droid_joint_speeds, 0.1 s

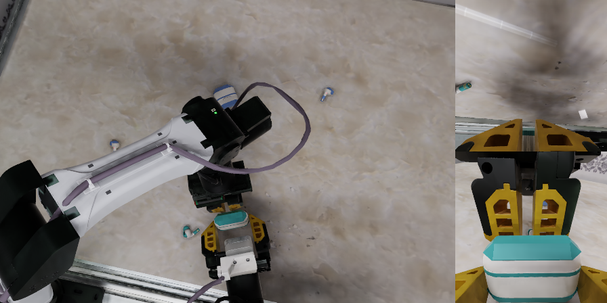R joints 80 112 22 70 56 13, 196 -2 68, 91 36 -19, 38 -92 9, 59. L joints -42 118 90 -69 25 -61, 224 15 68, -36 -23 -91, 39 -92 7, 5. Camera 151 -7 779, 24 6 -97, 21 -98 -1

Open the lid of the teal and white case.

[0.01, 0.00, 0.01, 0.00, 0.04, -0.05, 0.47, 0.03, -0.02, 0.05, -0.07, 0.02, 0.02, 0.96]
